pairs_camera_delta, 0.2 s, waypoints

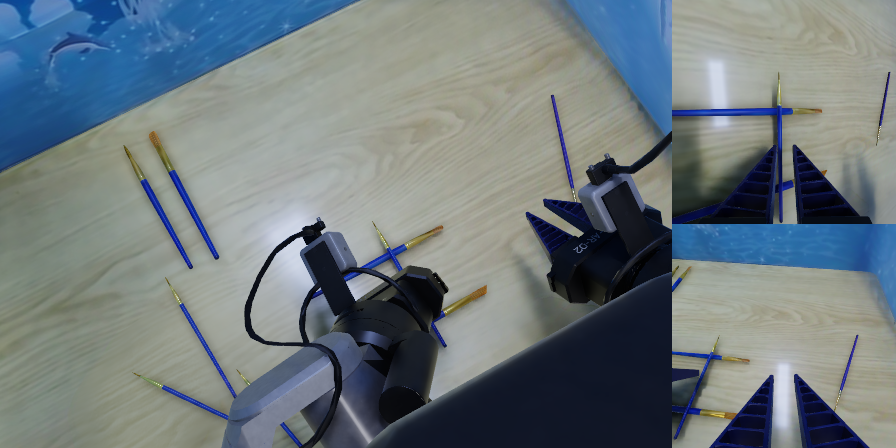R 214 -13 804, -49 -45 74, 80 -57 18, 23. L 76 63 860, 20 -34 92, 75 -55 -37, 18. Camera 874, 0 -30 -95

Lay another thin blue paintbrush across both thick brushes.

R: position x=+0 y=+0 z=+0 rotation rx=+0.1 ry=-0.1 rz=-0.1 grip=-1 | L: position x=+2 y=-8 z=-21 rotation rx=+0.4 ry=+0.4 rz=+0.0 grip=+1
